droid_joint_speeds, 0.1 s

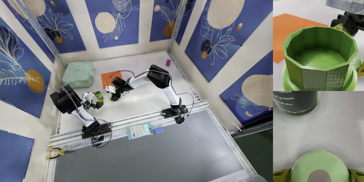R joints 58 124 78 -3 -13 -15, 255 166 7, 14 65 -75, 98 -21 0, 46. L joints 31 93 15 13 79 64, 248 260 52, 57 -80 -18, -81 -58 3, 88. Camera -272 89 813, 55 -14 -83, -25 -97 1

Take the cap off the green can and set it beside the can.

[0.00, 0.00, 0.03, -0.06, 0.01, -0.01, 0.27, 0.65, -1.03, 0.09, -1.69, -0.14, 0.59, 0.04]
